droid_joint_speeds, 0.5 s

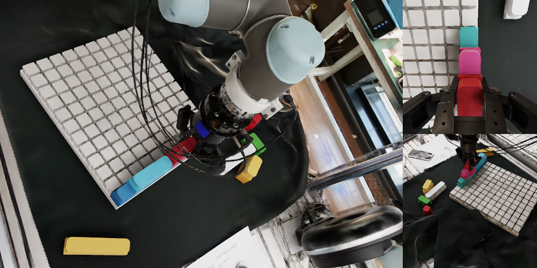R joints -12 -71 80 -98 -90 -116, 629 -30 122, 0 0 -100, 97 25 0, 32. Camera 775 -386 768, -21 52 -83, 40 82 41

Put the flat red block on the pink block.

[0.00, 0.01, 0.04, -0.05, 0.00, 0.00, 1.00]
